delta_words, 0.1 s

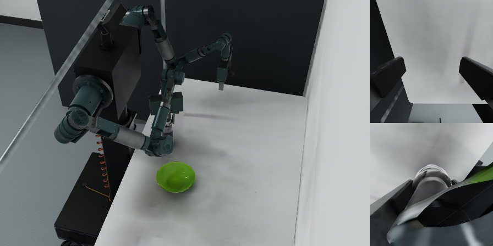R -85 1622 1635, 0 100 -1, -98 0 -20, 52. L 198 1651 1950, -1 100 1, -25 0 -97, 80. Camera 1785, 0 71 71, 100 0 0

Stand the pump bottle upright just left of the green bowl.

R up 10 close 41 L left 1 down 2 away 1
